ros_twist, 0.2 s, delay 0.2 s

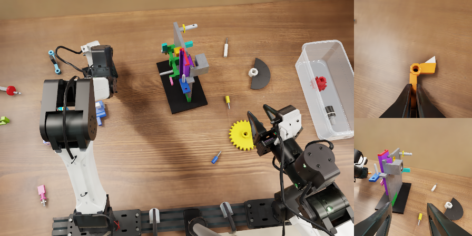R 216 -167 241, 93 35 -14, 35 -94 0, 42. L 517 290 16, 68 35 -65, 37 -92 -11, 7. Camera -41 47 891, 37 -2 -93, -8 -100 -1

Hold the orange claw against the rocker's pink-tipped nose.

right_twist: {linear: {x: 0.000, y: 0.060, z: 0.054}, angular: {x: 0.13, y: 0.42, z: 0.35}}
right_gripper: {position: 0.042}
left_twist: {linear: {x: -0.044, y: -0.053, z: 0.110}, angular: {x: 0.03, y: -0.15, z: -0.29}}
left_gripper: {position: 0.000}
